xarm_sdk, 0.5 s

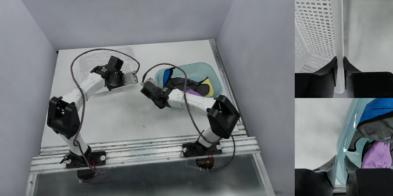R 255 -131 105, 54 -9 -83, 47 -79 40, 14. L 369 141 137, 40 -12 -91, -91 -16 -38, 13. Camera -182 -17 993, 46 -2 -89, -9 -100 -2
right.set_servo_cartesian([255.3, -130.8, 105.1, 154.6, -22.6, 41.2])
right.set_gripper_position(142)
left.set_servo_cartesian([369.4, 140.6, 136.6, -157.4, -10.0, -84.1])
left.set_gripper_position(128)

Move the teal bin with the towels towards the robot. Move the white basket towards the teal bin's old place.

right.set_servo_cartesian([187.2, -109.1, 95.3, 152.6, -19.2, 36.2])
right.set_gripper_position(0)
left.set_servo_cartesian([381.4, 96.3, 128.9, -158.8, -9.0, -87.2])
left.set_gripper_position(0)
